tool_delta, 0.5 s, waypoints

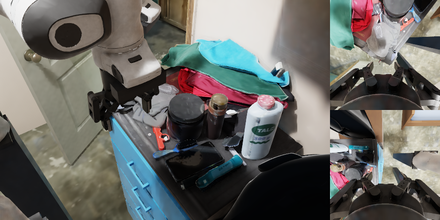R -79 438 385, 0 100 -2, -82 -1 -57, 85. L -115 519 735, -9 99 8, -40 4 -92, 67. Camera 744, 0 73 68, 100 0 0

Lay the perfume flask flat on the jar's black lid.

L632471574500492465488
